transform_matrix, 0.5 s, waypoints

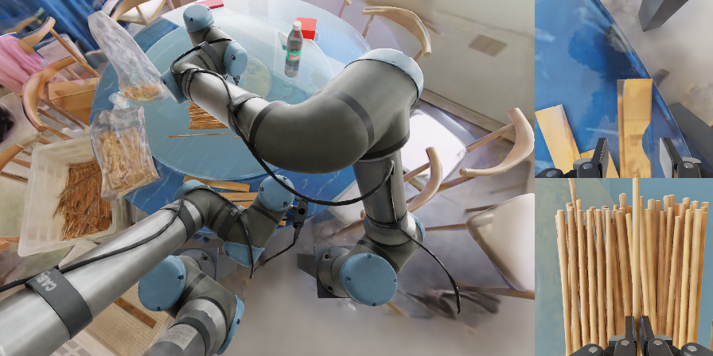R 633 165 111, 0 -1 -100, -100 -7 0, 7. L 186 -24 54, 0 0 -100, -96 27 0, 46. Camera 69 -10 763, 34 0 -94, -1 -100 -1
right matrix: 0.073 -0.997 -0.003 0.633 -0.997 -0.073 -0.007 0.165 0.007 0.004 -1.000 0.111; gripper: 0.007
left matrix: -0.268 -0.963 -0.002 0.186 -0.963 0.268 0.002 -0.024 -0.001 0.002 -1.000 0.054; gripper: 0.046

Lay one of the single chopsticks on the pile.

right matrix: 0.055 -0.998 -0.003 0.635 -0.998 -0.055 -0.007 0.181 0.007 0.003 -1.000 0.081; gripper: 0.022
left matrix: -0.255 -0.967 0.004 0.186 -0.967 0.255 0.001 -0.024 -0.003 -0.004 -1.000 0.054
